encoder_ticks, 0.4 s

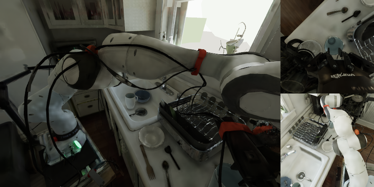R joints -51 48 -30 -53 22 96 -21, 309 -695 170, 0 0 -100, 79 62 0, 36. Camera -3 -599 553, 58 60 -54, 72 -70 0
1470,2594,1710,1450,2302,3142,1806,36

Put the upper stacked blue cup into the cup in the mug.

1473,2588,1709,1439,2302,3148,1806,36
